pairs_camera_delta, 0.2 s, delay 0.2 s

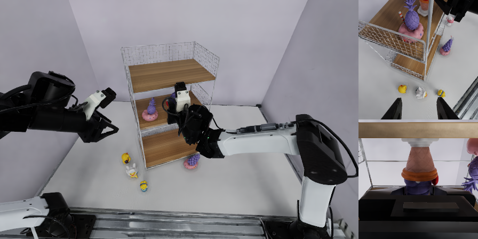R -22 -76 610, -35 -70 62, -93 22 -28, 34. L -212 21 498, 50 15 86, 70 52 -49, 41. Camera 672, 2 -75 -66

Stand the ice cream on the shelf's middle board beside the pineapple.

R: position x=+1 y=+1 z=-4 rotation rx=+0.1 ry=-0.1 rz=-0.1 grip=+16 | L: position x=+0 y=+0 z=+0 rotation rx=+0.0 ry=-0.1 rz=+0.0 grip=+1
